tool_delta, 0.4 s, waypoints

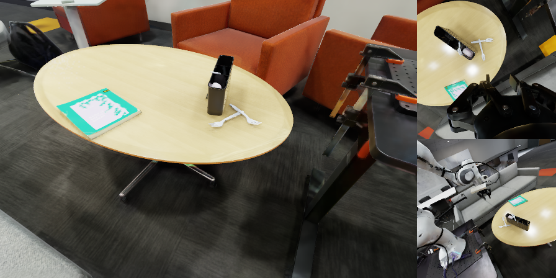R 114 29 460, -9 99 6, 42 9 -90, 49. Camera 443, 1 70 72, 100 -2 0

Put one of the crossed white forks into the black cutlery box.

R534487600498499437499
